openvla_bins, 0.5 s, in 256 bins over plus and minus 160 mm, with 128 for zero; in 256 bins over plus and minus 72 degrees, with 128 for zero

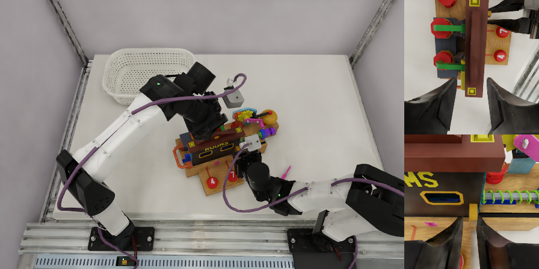R 114 61 960, -32 -67 67, 94 -29 16, 20. L 13 -14 832, 51 24 83, 36 82 -45, 41. Camera 958, -1 -50 -86

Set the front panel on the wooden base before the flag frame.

129 128 128 128 129 128 55 128 128 128 128 128 128 116
